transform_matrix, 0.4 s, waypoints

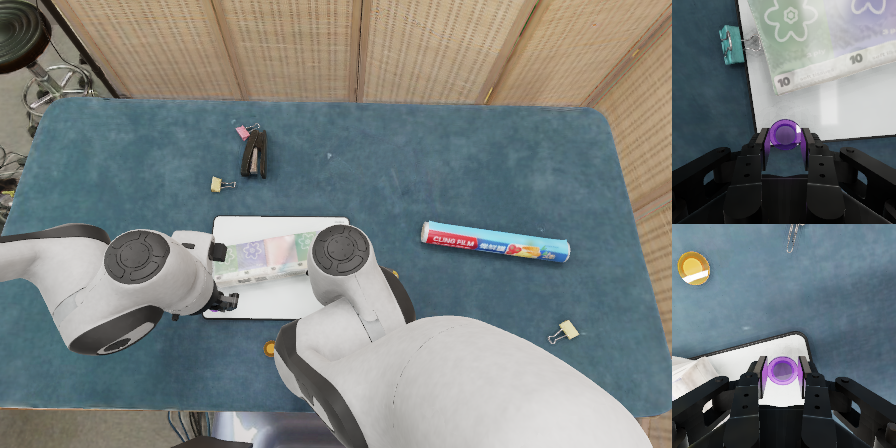R 392 3 48, -1 0 -100, -99 14 1, 27. L 354 242 51, 0 1 -100, 3 -100 -1, 27. Camera 249 -9 839, 36 5 -93, 13 -99 0
right matrix: -0.142 -0.990 -0.009 0.392 -0.990 0.142 -0.002 0.003 0.003 0.009 -1.000 0.048; gripper: 0.027
left matrix: 1.000 0.029 0.000 0.354 0.029 -1.000 0.006 0.242 0.000 -0.006 -1.000 0.051; gripper: 0.027

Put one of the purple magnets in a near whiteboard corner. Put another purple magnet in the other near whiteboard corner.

right matrix: -0.143 -0.990 -0.004 0.389 -0.990 0.143 -0.001 0.005 0.001 0.004 -1.000 0.038; gripper: 0.000
left matrix: 1.000 0.027 0.001 0.359 0.027 -1.000 0.003 0.245 0.002 -0.002 -1.000 0.038; gripper: 0.000
